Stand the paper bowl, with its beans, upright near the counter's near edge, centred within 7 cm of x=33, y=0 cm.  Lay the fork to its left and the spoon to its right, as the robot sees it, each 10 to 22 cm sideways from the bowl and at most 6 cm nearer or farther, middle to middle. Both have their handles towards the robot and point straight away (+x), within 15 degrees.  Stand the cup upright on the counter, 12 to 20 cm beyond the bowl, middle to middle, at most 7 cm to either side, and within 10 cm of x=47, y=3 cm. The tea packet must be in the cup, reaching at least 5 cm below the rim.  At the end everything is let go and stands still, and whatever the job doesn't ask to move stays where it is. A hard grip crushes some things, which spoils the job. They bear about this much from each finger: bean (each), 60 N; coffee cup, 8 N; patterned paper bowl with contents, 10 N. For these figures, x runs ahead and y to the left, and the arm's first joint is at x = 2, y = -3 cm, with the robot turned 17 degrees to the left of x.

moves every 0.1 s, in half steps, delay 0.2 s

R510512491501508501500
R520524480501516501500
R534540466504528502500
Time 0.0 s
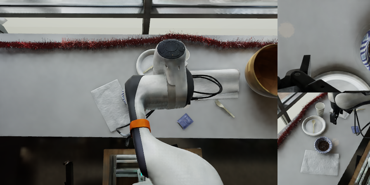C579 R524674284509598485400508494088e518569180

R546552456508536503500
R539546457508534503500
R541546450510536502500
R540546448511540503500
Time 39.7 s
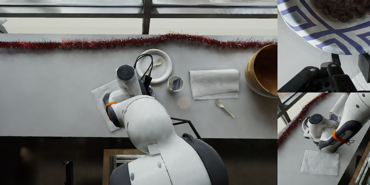C579 R485729298500600499462500408029e510579224

R590488454501530499500
R589488447501528499500
R587488444501524499500
R578488443501520499500
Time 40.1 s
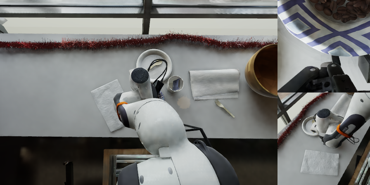C579 R499730295500600499448499415029e514577222

R559488452501514499500
R549486459501510499500
R540488464500508500500
R537488467
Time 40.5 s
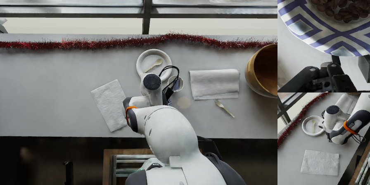C579 R510730289501600499440500420029e517575218

R534490469
R530490473501504499500
R525490477
R522490477
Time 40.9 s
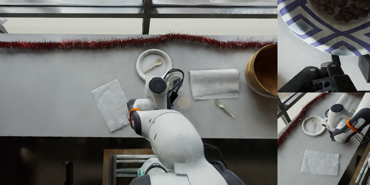C579 R515730285501600499437500422029e518574215

R522490477
R524490479500502500500
R521492481
R516492485
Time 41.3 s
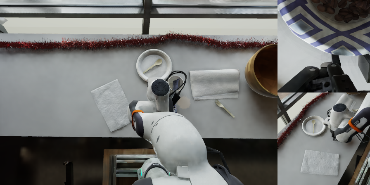C579 R517730283501600499436500423029e518574214

R511492488
R506492489
R506492489
R506492492
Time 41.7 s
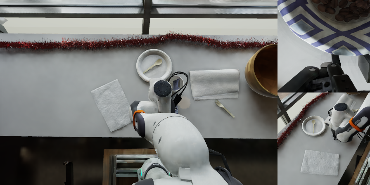C579 R519730282501600499436500424029e519573213

R503492495
R500496497
hold
hold
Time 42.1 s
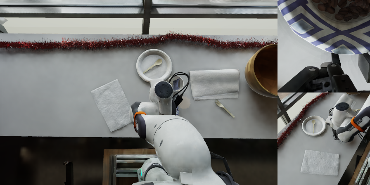C579 R520729281501600499435500424029e519573212

hold
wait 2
R493494504
R490486509
R491462511
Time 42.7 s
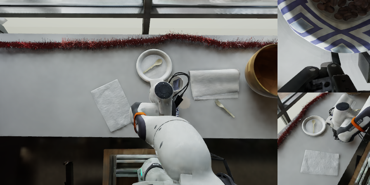C579 R519728281501600500436500423029e519573211

R492440512
R512410511
R534388507
R564376499
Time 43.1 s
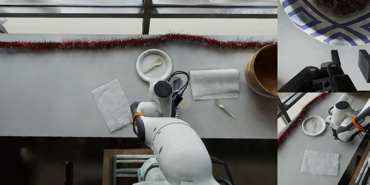C579 R519724282501600499436500423029e519572207

R588372493
R608378489501502499500
R620386487
R618412485499502496540
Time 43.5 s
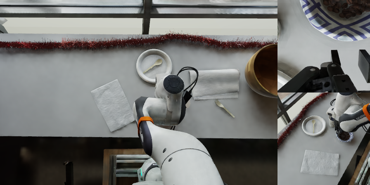C579 R526708282499600500435499424029e520569192

R617436487497502494540
R611456489496500493540
R611472489496500493540
R615480491496500493539
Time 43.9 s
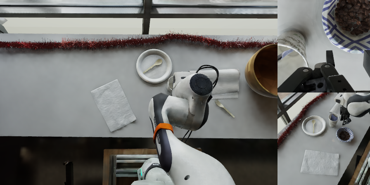C579 R541696280498600502434500425044e521569180

R618484491495500494531
R594488494493500493522
R595492495493500493513
R601496496493500493505
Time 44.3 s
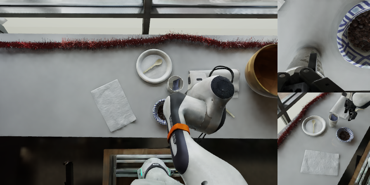C579 R554693278498600503434500425079e522569178

R615498494493500493500
R599500494490500492500
R602502494490500492500
R606504496490500492500
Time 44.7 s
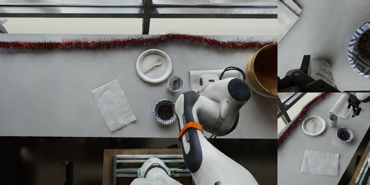C579 R565691277498600504434501425088e523569179

R618506494490500492500
R599506494490500492500
R604510493490500492500
R607512493492500494500
